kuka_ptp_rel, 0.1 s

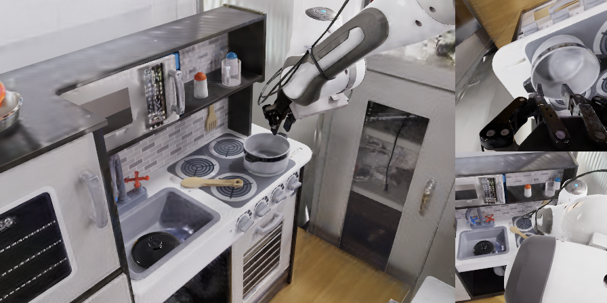R joints -45 22 20 -116 -13 155 5, 621 -288 179, 31 -12 -94, 39 92 1, 34. Camera 82 531 737, 56 -63 -54, -75 -66 -1

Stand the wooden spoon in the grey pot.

PTP_REL {A1 -1.05, A2 0.08, A3 1.80, A4 -0.59, A5 0.75, A6 0.57, A7 -4.15}
GRIP(33.7)
